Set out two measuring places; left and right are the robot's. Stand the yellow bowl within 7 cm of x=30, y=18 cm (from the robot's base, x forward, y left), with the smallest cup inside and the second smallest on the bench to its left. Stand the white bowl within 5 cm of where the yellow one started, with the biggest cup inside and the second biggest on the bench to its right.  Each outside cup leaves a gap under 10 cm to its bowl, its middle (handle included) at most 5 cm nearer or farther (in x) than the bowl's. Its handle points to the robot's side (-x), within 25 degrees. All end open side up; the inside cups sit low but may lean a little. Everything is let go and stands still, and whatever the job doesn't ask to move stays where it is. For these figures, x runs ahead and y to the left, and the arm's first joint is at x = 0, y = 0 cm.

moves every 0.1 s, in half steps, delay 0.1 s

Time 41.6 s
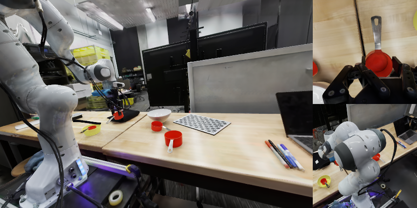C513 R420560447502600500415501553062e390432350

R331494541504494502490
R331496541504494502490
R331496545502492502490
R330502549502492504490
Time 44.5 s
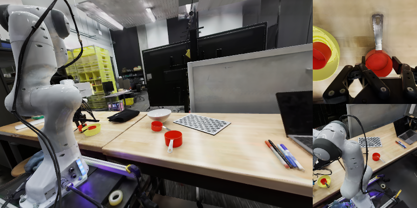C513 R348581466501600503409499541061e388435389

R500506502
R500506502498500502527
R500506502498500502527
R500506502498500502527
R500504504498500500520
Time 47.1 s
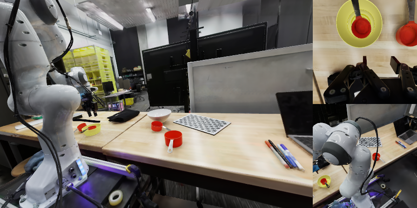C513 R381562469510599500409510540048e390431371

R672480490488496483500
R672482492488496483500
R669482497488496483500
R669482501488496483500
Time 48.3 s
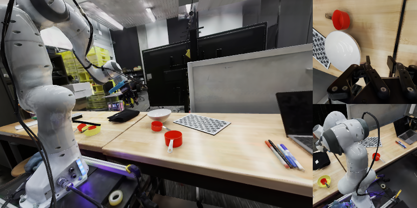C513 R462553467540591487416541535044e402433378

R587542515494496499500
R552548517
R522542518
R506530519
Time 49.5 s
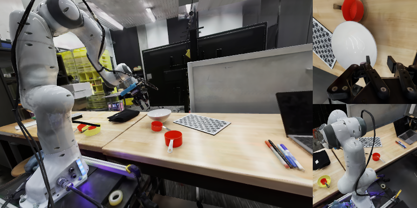C513 R474560469540590485416543533044e409436386

hold
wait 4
R502512496
R507524495
R515548491
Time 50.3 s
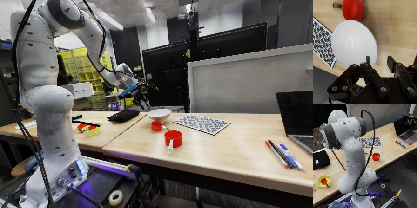C513 R475561469540590486415543532044e410436387

R521568488
R522572486
R517566488
R511550489
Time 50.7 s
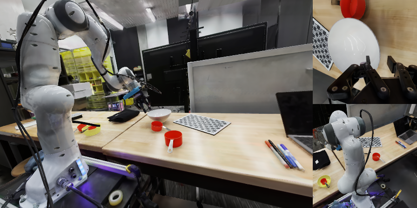C513 R478569467540590485415543530044e413438390

R509536493502506500500
R504522496502506498500
R504514498502506498500
R502510500502506498460
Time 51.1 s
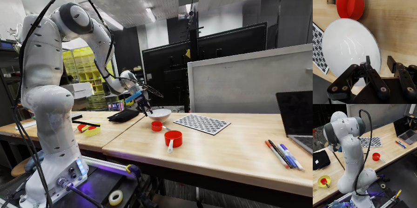C513 R479573466540590485415543530044e415440393

R502506500502506498460
R502506500502506498460
R502504500502504498469
R502504500502504498478
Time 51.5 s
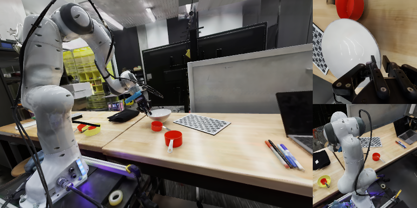C513 R479574466540590485415543531013e415440393

R502504502502504500487
R500504500502504500494
R500504500502502500494
R500504500500500500494
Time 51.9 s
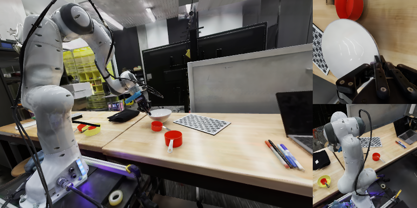C513 R480574467540590485416543533007e415440393

R500504500
R498504500
R498504500
R498504500
R498492500
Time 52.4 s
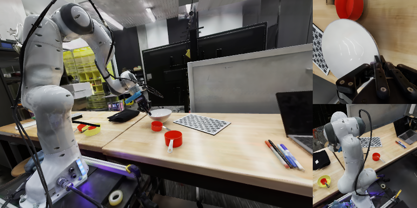C513 R480574467540590485416543533007e415440393

R498478500
R498446500
R498414500
R496400498
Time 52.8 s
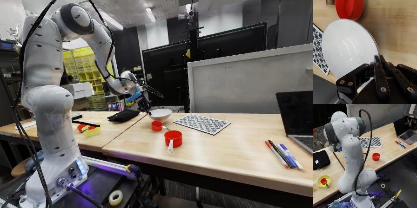C513 R480573467540591486416542533007e415439392

R497392494
R495410489
R493432487
R491450487
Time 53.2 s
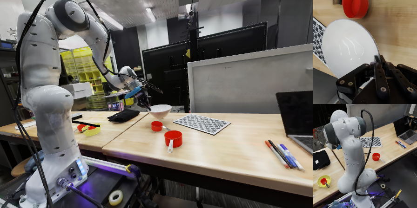C513 R481564468541590486416543534007e412437389

R489460487
R491466489
R493474493
R494486495
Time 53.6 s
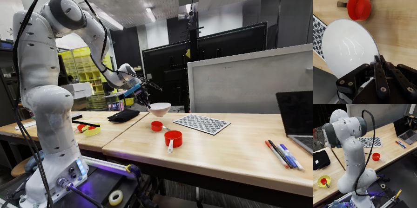C513 R480560467540590485416543533007e411436387

R494498497
R496504498
R498506500
R500504500
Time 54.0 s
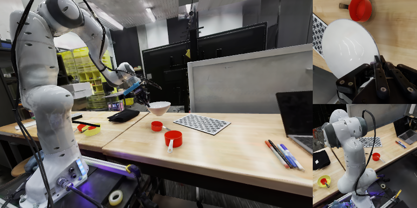C513 R479559466540590485416543532007e410436385

R502502502
R504502502
R504502502
R504502502
R504502502
R502502504
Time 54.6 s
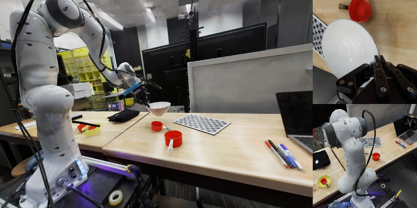C513 R479559466540590485416543532007e410436385

R502502504
R502502504
R492494497
R485486490502502500494
R453480465502506500494
R424474438500512500494
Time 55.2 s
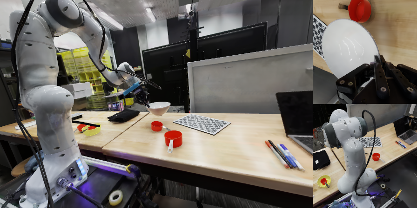C513 R478559466540591485415542533007e408435383

R387474402500518498494
R362474379498524498494
R347480364498526496494
R344486357498526496494
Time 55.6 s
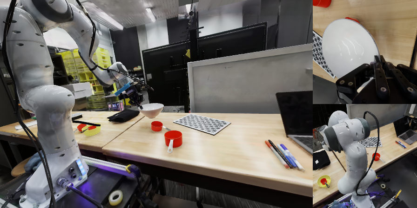C513 R461558454537591481419542540007e401432374

R352506358499526494494
R362522361499526492494
R399546389501522492494
R432564417501516492494
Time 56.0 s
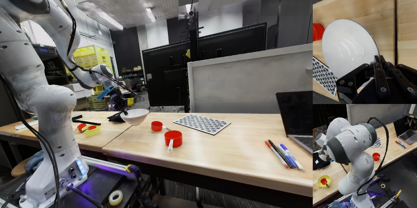C513 R439562436535590475424543549007e392431361

R467562450501510494494
R488558479500506496494
R503544494
R510536503
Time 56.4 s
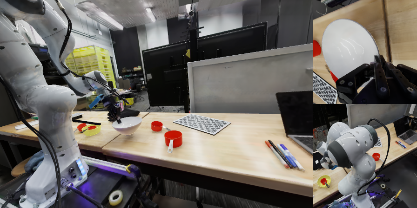C513 R433570430534590474426543552007e391431360

R512526503
R512518503
R512510503
R512506505
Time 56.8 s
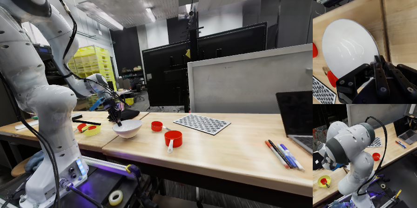C513 R433573430534590473427543552007e392431363

R512506505
R510504505
R510504503
R510504503
R510504503
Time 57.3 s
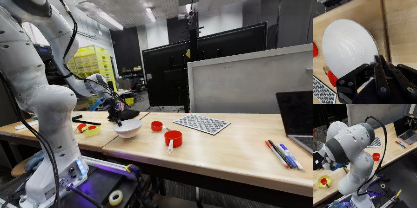C513 R434573430535590474427544552007e392431364

R506504503
R504502502
hold
hold
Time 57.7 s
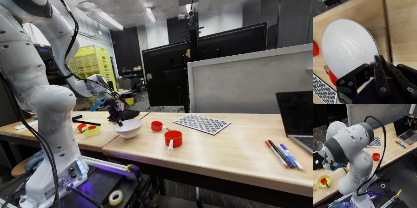C513 R435574430536589474428545552007e392431364

hold
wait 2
R498502500500500500536
R498502500500500500536
R498502500500500500533
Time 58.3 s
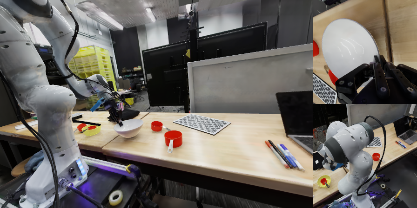C513 R435574430537589474428545552018e392431365

R498502500500500500524
R498500500500500500516
R498500500502500500508
hold
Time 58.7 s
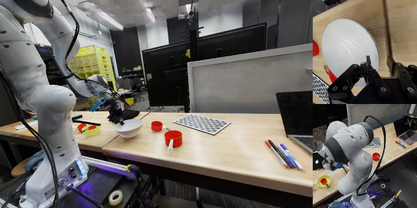C513 R435574430537589474428545552042e393431365

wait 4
R498500496
R498500496
R494488499
R490478503
R483452508
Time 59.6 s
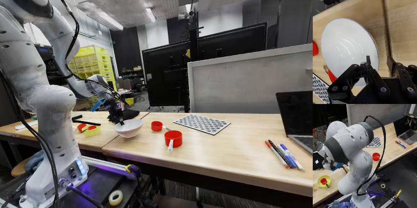C513 R435574431537590475428545553042e392431364

R475430511
R494414495498498504500
R518406482497494508500
R565422450500488516500
